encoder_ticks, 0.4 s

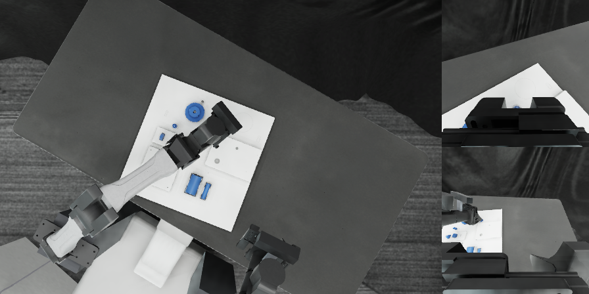R joints 1 73 73 -42 0 -1, 337 -246 227, 74 1 -67, 2 -100 1, 74. L joints -26 138 112 -18 -2 -2, 547 -9 31, 65 -28 -70, -40 -92 0, 12. Camera 442 -57 1194, 4 2 -100, 47 -88 0
2056,2876,2874,1568,2048,2039,74,1756,3619,3318,1842,2029,2029,12

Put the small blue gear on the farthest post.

2056,2876,2874,1568,2048,2039,74,1788,3557,3340,1803,2054,2051,0
